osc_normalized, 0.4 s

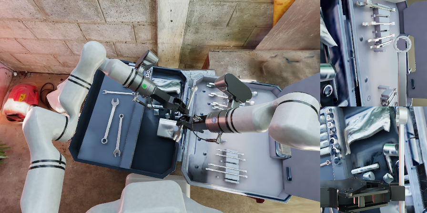R 285 -79 139, 14 47 -87, -30 -82 -49, 22. L 334 -87 137, -31 -81 -51, -17 -48 86, 12. Camera 152 0 705, 33 -1 -94, 1 -100 1

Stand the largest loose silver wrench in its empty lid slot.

[0.002, 0.002, 0.002, 0.002, -0.005, 0.003, 0.41, 0.000, 0.000, 0.000, 0.000, 0.000, 0.000, 1.00]
